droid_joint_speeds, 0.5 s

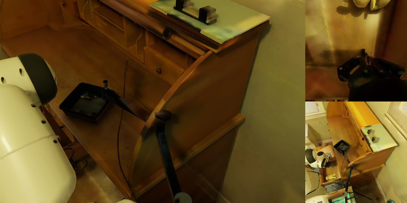R joints 0 51 -4 -120 18 171 -22, 518 -63 42, 0 0 -100, -3 100 0, 10. Camera -191 6 1026, 58 -45 -68, -61 -79 -1

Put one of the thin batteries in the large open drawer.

[0.03, -0.08, -0.03, -0.04, -0.01, -0.06, 0.02, 0.65]
